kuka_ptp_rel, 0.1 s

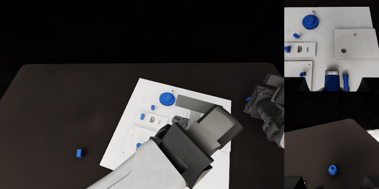R joints -20 119 69 21 0 0, 509 -439 35, 82 -31 -49, -36 -93 -1, 36. L joints -54 123 108 -45 -19 -29, 325 -136 98, 54 -19 -82, -34 -94 0, 29. Camera 175 -36 559, 59 0 -80, 0 -100 -1

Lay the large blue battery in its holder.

R: PTP_REL {A1 0.04, A2 -0.05, A3 -0.08, A4 -0.03, A5 0.08, A6 -0.16}
R: GRIP(35.7)
L: PTP_REL {A1 0.02, A2 0.01, A3 -0.87, A4 0.87, A5 0.02, A6 0.03}
L: GRIP(0.0)
